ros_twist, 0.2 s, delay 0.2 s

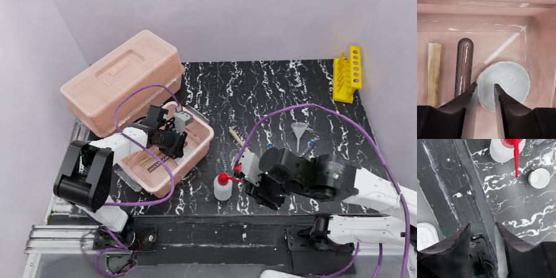R 76 -100 211, 20 53 -82, 94 -34 1, 29. L 299 148 36, 31 -48 -82, -64 -74 19, 22. Camera -176 11 941, 50 3 -86, 1 -100 -3

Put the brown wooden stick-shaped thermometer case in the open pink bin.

right_twist: {linear: {x: 0.000, y: 0.000, z: 0.000}, angular: {x: 0.00, y: 0.00, z: 0.00}}
right_gripper: {position: 0.030}
left_twist: {linear: {x: -0.002, y: -0.003, z: 0.115}, angular: {x: -0.03, y: 0.01, z: 0.13}}
left_gripper: {position: 0.022}
